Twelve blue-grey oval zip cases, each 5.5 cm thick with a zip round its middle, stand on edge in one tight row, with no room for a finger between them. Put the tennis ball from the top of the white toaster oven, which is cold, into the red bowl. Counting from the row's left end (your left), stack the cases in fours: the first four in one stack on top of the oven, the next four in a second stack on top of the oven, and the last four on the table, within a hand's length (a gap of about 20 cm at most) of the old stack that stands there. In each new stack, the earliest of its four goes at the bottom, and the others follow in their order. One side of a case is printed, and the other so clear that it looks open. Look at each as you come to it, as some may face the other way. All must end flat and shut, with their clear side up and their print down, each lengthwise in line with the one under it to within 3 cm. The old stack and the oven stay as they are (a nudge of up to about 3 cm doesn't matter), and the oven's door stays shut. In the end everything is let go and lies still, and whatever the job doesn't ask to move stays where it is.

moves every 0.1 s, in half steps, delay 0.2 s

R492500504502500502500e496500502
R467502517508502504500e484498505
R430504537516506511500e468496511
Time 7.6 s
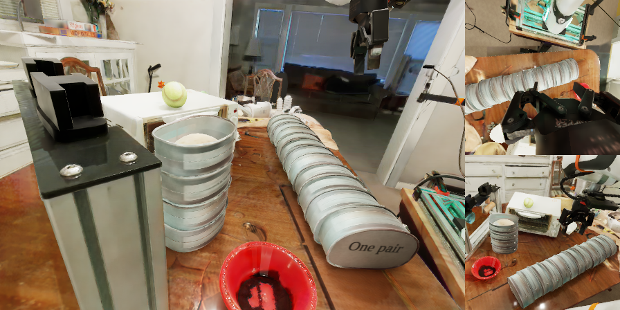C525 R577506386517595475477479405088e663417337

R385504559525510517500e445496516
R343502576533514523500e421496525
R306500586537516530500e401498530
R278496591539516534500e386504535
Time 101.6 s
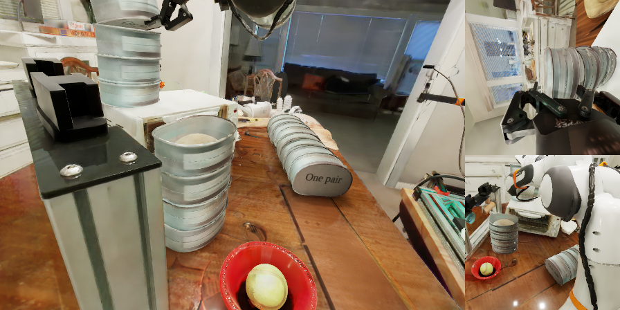C525 R445482398411538526536593489088e602437353

R510502498496502488500
R543504488498502492500
R565508481498502492500
R569508481498502494500
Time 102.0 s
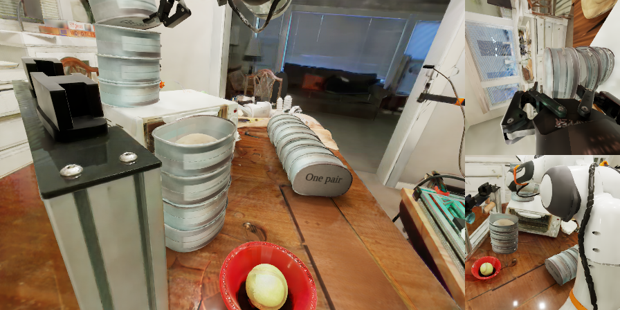C525 R443481398413542525541591489088e603436353

R589470476498502494500
R603436474
R591442478
R575464483496502494500
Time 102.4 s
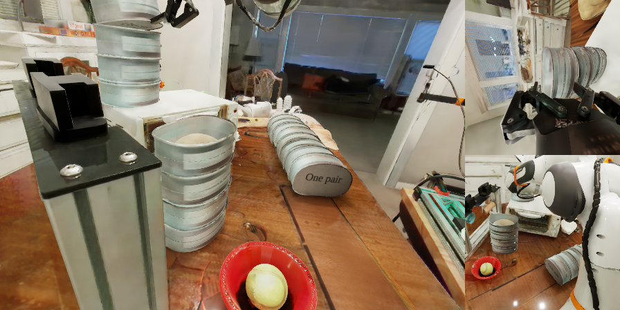C525 R450479396413543525541590489088e608432351

R555496488494502492500
R538518494494502492500
R528524495494502492500
R524520497494502494500
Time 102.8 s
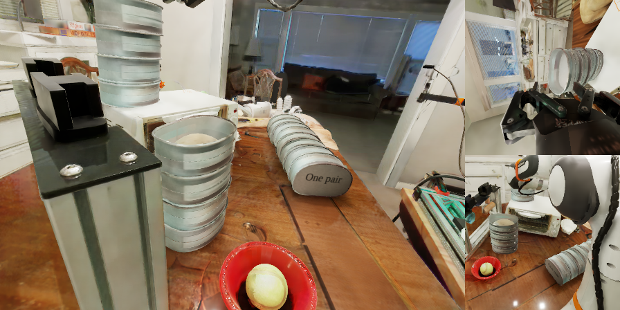C525 R456471394413542525541591490088e614428349

R522510497494502496500
R516502497
R512496496
R504496496
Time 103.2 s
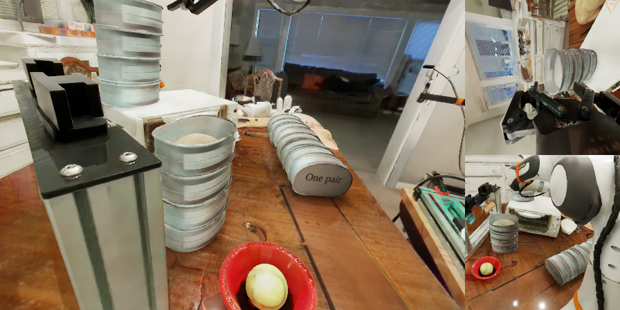C525 R458474394414545525543590488088e616427349

hold
hold
R494502502
R494502502
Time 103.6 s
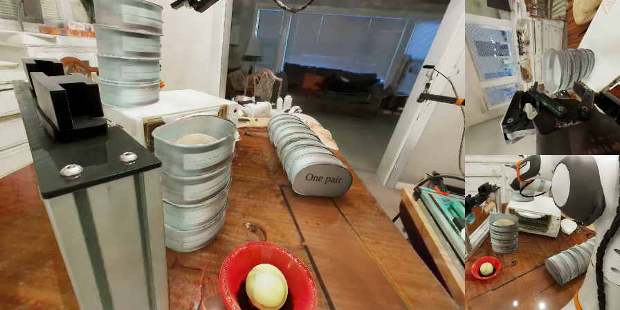C525 R460474393414545525543589487088e617426348

R494502502
R494502502
R494502502
R494502502
R494500502
R494500502
R494498502
R494496502
R496494502
